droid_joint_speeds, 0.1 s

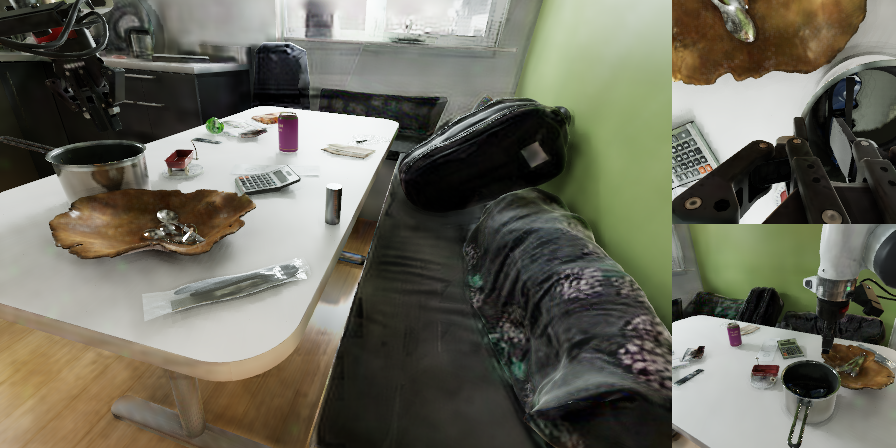R joints 17 9 10 -135 -25 147 11, 482 218 174, 14 -16 -98, -57 80 -21, 25. Camera 260 -494 331, 70 53 -49, 63 -78 6

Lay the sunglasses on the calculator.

[0.14, 0.15, 0.04, 0.18, -0.13, -0.04, 0.13, 0.72]
